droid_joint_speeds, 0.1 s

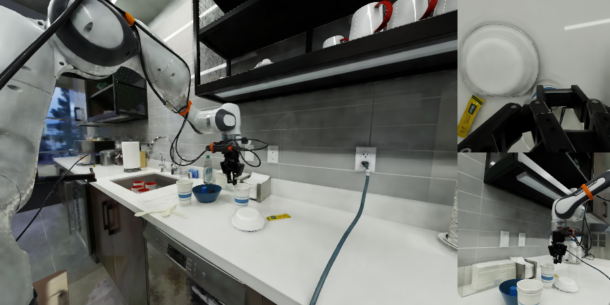R joints -7 14 8 -105 -4 120 8, 623 4 161, 1 -3 -100, 6 100 -2, 32. Camera 111 -438 359, 74 67 -9, 67 -74 0

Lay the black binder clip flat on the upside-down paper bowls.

[-0.13, -0.04, -0.07, -0.06, 0.05, 0.06, -0.22, 1.00]
